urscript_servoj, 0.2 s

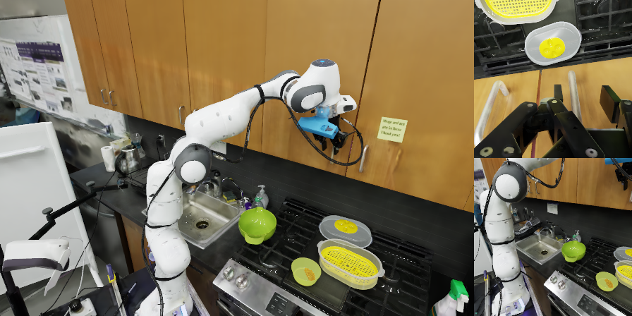R joints -4 5 -17 -71 12 95 -27, 609 -174 752, 38 5 -93, -11 99 1, 45. Camera -210 -722 1145, 52 74 -42, 82 -58 0
servoj([-0.0731, 0.0811, -0.3018, -1.2438, 0.2083, 1.6638, -0.4678])
rq_move(124)

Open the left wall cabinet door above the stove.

servoj([-0.0798, 0.1339, -0.3036, -1.1731, 0.2205, 1.6455, -0.4600])
rq_move(126)
